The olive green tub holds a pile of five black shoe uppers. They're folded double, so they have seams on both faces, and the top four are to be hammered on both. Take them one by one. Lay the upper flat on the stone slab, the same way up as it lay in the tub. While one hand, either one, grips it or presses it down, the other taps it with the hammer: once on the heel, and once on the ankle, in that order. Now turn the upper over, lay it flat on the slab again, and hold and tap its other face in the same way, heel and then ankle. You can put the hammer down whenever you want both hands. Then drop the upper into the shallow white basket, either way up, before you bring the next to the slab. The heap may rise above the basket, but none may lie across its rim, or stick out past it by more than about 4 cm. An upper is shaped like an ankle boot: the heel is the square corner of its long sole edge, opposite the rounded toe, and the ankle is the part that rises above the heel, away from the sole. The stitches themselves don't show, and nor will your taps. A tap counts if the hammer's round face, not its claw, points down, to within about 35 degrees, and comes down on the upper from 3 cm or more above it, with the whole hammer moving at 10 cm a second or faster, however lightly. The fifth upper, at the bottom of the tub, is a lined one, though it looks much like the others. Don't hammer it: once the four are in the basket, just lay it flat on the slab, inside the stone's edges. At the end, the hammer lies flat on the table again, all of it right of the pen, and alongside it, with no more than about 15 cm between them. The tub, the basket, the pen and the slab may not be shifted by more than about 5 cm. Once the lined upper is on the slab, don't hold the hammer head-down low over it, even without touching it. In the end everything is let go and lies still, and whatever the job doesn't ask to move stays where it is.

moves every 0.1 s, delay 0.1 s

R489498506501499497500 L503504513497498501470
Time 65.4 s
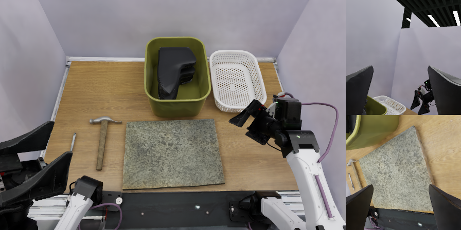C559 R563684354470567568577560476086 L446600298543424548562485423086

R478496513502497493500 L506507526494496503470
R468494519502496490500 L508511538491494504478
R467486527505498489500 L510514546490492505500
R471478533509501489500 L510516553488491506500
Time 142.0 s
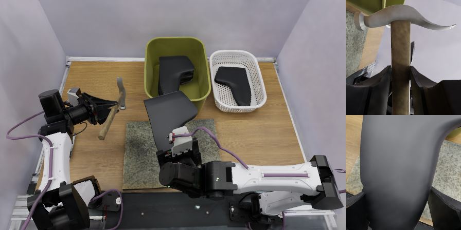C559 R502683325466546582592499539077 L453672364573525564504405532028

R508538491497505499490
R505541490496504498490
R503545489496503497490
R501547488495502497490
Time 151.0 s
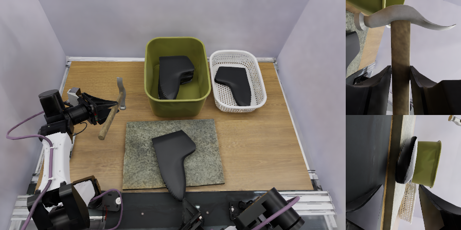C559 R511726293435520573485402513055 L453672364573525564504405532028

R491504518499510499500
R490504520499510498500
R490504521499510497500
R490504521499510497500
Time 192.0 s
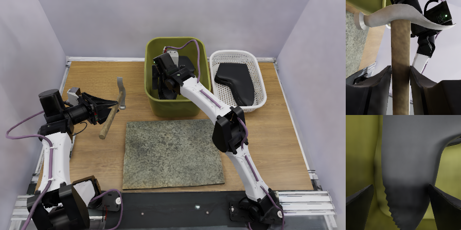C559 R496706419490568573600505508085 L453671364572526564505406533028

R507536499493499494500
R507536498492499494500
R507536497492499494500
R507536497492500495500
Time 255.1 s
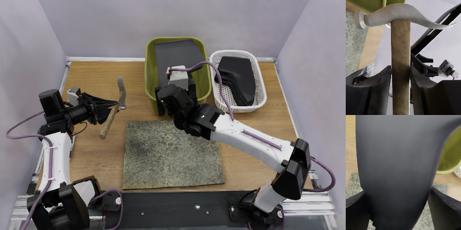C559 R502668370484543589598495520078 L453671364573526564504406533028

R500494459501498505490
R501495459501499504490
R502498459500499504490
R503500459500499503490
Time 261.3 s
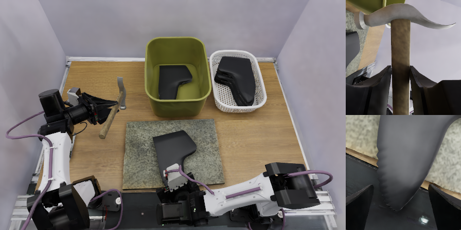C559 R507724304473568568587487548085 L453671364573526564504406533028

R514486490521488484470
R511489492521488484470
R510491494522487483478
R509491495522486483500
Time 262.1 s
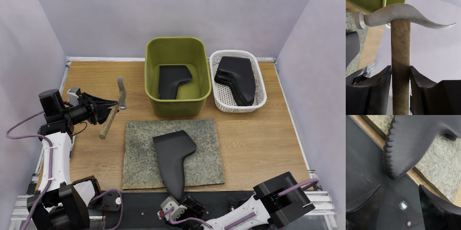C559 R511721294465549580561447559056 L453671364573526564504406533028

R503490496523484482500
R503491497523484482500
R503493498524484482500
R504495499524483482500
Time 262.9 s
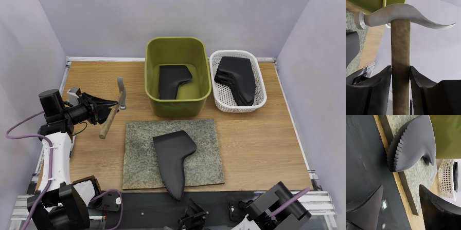C559 R513720290449532580520414547056 L453671364573526564504406533028

R497502501520485486500
R494500500518485488500
R493499499517486490500
R492497499515487491500
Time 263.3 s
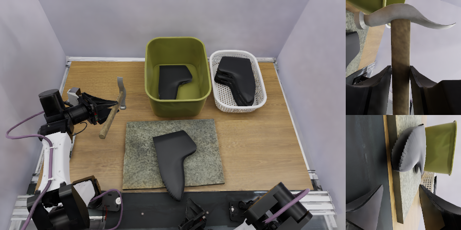C559 R514723292442526577498405531056 L453671364573526564504406533028

R490495497513488493500
R490495496512488494500
R492494496508492497500
R493494495505495500500
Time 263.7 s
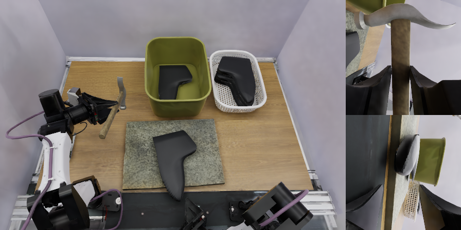C559 R513724292435523572485403517056 L453671364573526564504406533028

R493495495502498501500
R496497497
hold
hold
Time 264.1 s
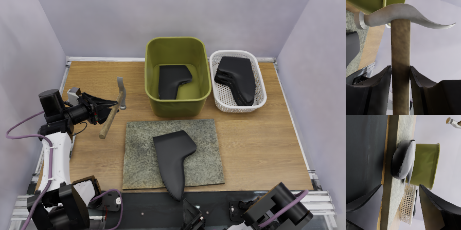C559 R512723291433521571484402515056 L453671364573526564504406533028

hold
hold
hold
hold
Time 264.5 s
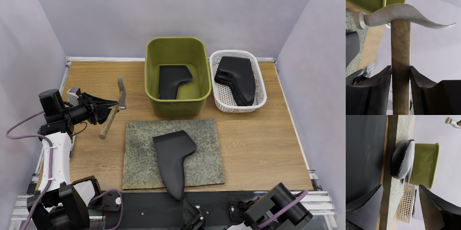C559 R512723291433521571484402514056 L453671364573526564504406533028

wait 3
R497501501499501501500
R494502502499503501500
R491502503499504501500
R488501504499505501500
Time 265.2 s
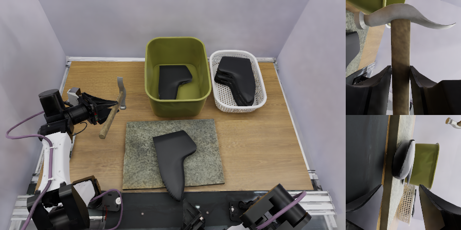C559 R511723291433521571484402513056 L453671364573526564504406533028

R492502506499505501500
R495504506499504501500
R498507506500503500500
R497508508499504501500
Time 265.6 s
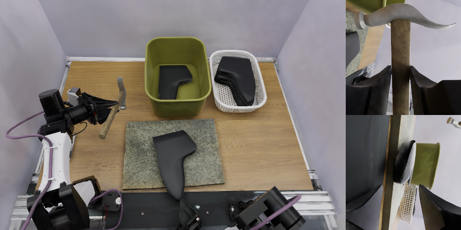C559 R509725291435521573484402514056 L453671364573526564504406533028

R496506511499506502500
R495505514498507502500
R494504518499508500500
R495504521499509499500
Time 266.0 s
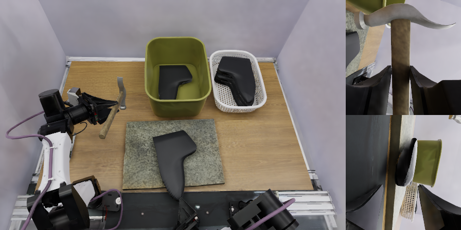C559 R508726293438519576487402515055 L453671364573526564504406533028

R494503523499510498500
R494504523499510498500
R493504522499509497500
R494504522499509497500
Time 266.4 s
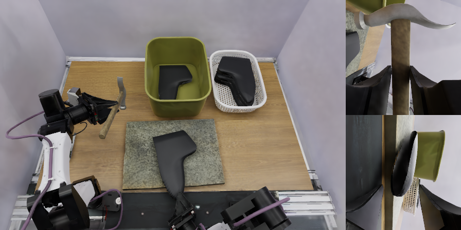C559 R506726299446519582490402516055 L453671364573526564504406533028

R495504520499508497500
R496504519499507497500
R497503514499505497500 L512503499
R498503510499503497500 L524506498500499499490
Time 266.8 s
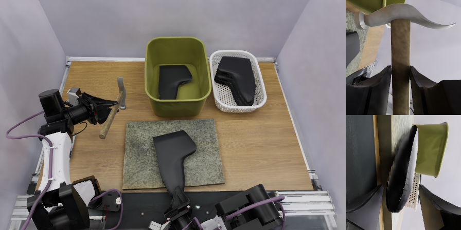C559 R505726305453518586492402517055 L453671364572526564504406533028

R499502507499502497500 L534509497
R499501505499501497500 L539512495500497499490
R499498505499501497460 L535510500500494499490
R499495505498501497460 L532510505500491499490
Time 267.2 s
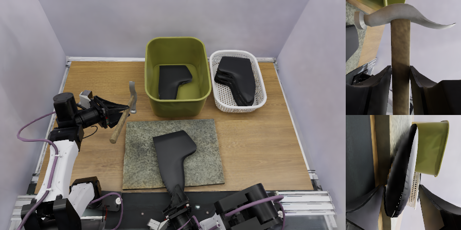C559 R505726305455519587491402517051 L464674361575526560506406533028

R499496505498501498460 L530509507501490499490
R498499504496500499466 L530509508501489499490
R498485504497499501466 L526506509503489499490
R498470503499499502467 L523503511504488499490
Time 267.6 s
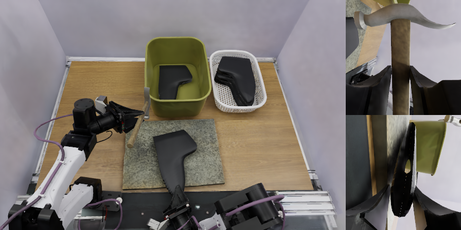C559 R505725306456517588490402514034 L477679358575529559507407537028

R498461503500499502490 L517500512505488499490
R508460510501501501468 L520499512506488498490
R518464518504503498469 L524501512505489498490
R528477525504506496470 L529503511505490497490
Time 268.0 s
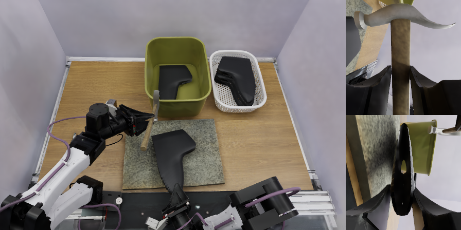C559 R504714306454515588497401516031 L485681357573530561507407537028

R534488531504508495470 L531502510505489497490
R533499530503508497490 L530498511507488496490
R533506529502508497490 L530494511508488495490
R524513522502506499490 L528491513508488494490
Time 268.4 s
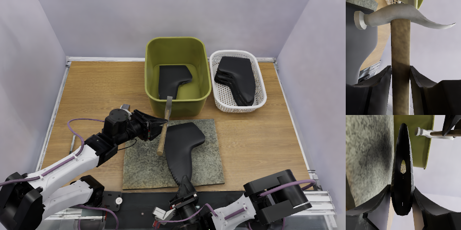C559 R512712313460515590493401513030 L497687355572534560510409539028

R514514515501505501490 L523489514508488493490
R507516509500503502490 L519485514509488492490
R505512507 L511478515509489491490
R505510506 L510474514510490491490
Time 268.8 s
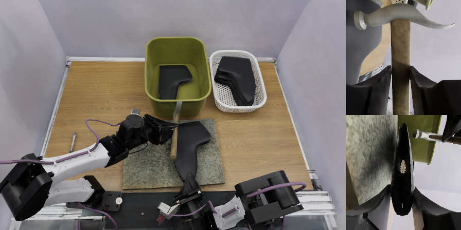C559 R516717316463515592493401513030 L506693354570536562512409540028

R505509506 L509473513509491491490
R505510506 L511473512509492491490
R506510506 L512473510508493491490
R506510506 L511471511508493490490
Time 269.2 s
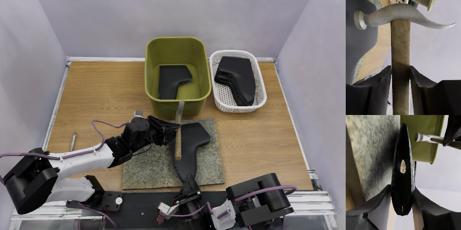C559 R515720316463514592495401513030 L508694354568536564512409539028

R506511506 L511468512509493490490
R506513505 L512466512509493489490
R505512505 L511465512509493489490
R504511505 L508463513509494489490
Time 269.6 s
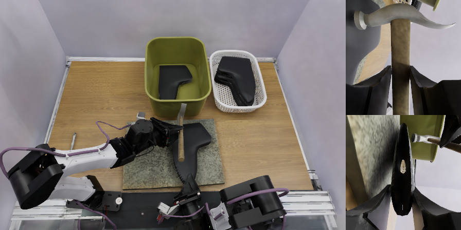C559 R516721316465512593496401511030 L510696354567537564512409540028

R503509505498499498490 L506462513509494489490
R503508505497498498490 L504462513509494489490
R503508505497498498490 L504463513509494489490
R503508505497498498490 L504464513509494489490
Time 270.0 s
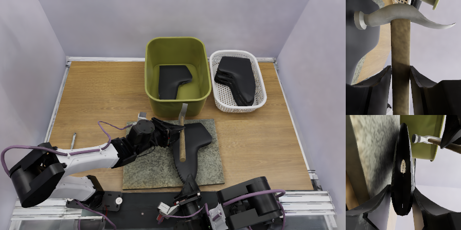C559 R516722317466511593496401510030 L511696354567537565512409540028

R502507504497498498490 L504466512509494490490
R500507503497498498490 L503472508507496492490
R498506501498498499490 L502482504505498494490
R498506500498498499490 L501491501502499497490
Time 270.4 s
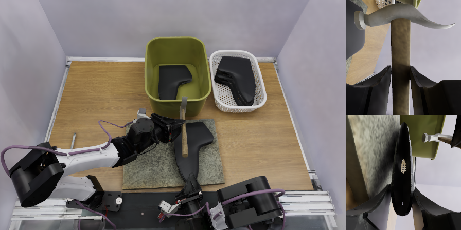C559 R518722318467511594496401510030 L512689357566528570503406534028

R497505500498497499490 L500497500
R497505499498498499490
R497505499498498499490 L500502498
R497504499498498499490 L500502498
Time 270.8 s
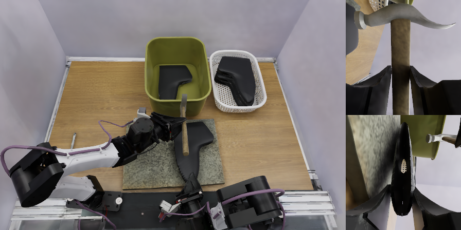C559 R518722318467511594496401510030 L512687358566525571501405532028

R496504499498498499490 L500502498
R496504499498498499490 L499502499
R496504499 L499502499
R496503499 L499502499
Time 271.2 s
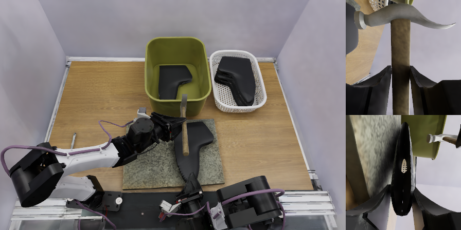C559 R518722318466512594495401511031 L512687357566525571501405532028

R496503499 L499502499
R496503499 L499502499
R496502499 L499502499
R496502499 L499502499
R496502499 L499502500
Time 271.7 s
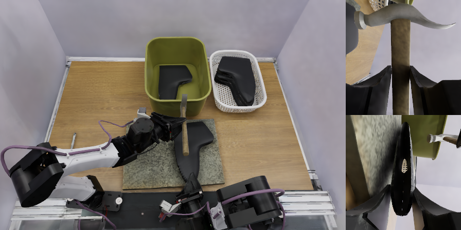C559 R518723318467512593495401511031 L512687357566525571501405532028

R496502499 L499502500
R496502498 L500502500
R496502498
R496502498
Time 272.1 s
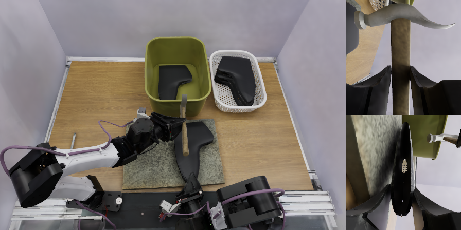C559 R518723318467512593495401511031 L512687357566525571501405533028

R496501498
R495501498
R495501498 L498512500
R495501498 L496523501
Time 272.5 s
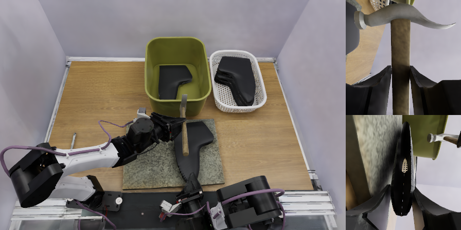C559 R518723318467512593495401511031 L512687357566525571501406533028

R495501498 L494533501
R495501498 L493544501
R495501498 L491550501
R495501498 L490546502
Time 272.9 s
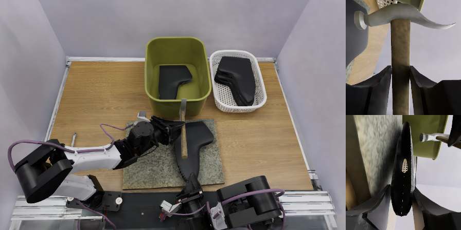C559 R518723318467512593494401511031 L512695357566527570503406534028

R495500498 L490541502503499498490
R495500498 L490540501503500498490
R495500498 L493521497
R495500498 L496503493498501503490
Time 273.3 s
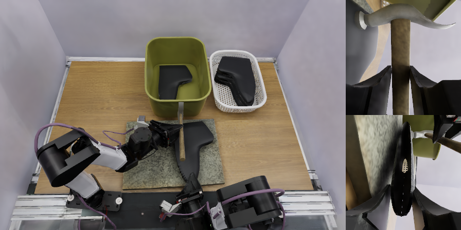C559 R518723318467512593494401511031 L511703360565521573496405530028

R495500498 L499488489496502506490
R495500499 L499487491496501506490
R496500499 L512482495498502505490
R496500498 L524483498498503505490
